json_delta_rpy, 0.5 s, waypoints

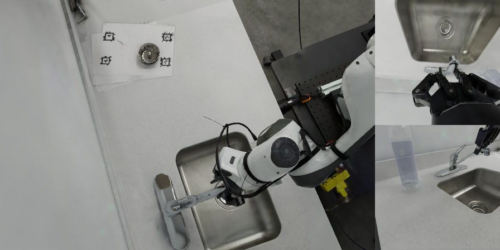R 633 110 134, 37 -3 -93, 0 100 -3, 43. Camera 762 191 1193, -11 -27 -96, -93 38 0

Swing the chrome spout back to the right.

{"arm": {"position": {"x": -0.4, "y": -76.4, "z": -1.6}, "rotation": {"roll": -6.1, "pitch": 5.7, "yaw": 23.3}, "grip": 0.36}}
